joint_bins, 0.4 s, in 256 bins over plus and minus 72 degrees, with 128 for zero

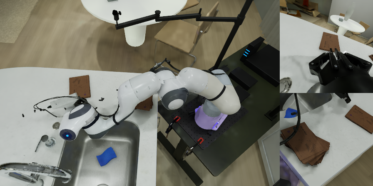R joints -29 55 11 -59 -69 95 -80, 615 -493 60, -38 -77 -51, -93 32 20, 16. Camera 681 196 1039, -33 -44 -84, -81 59 1

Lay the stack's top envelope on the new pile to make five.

127 114 126 108 133 133 182 46
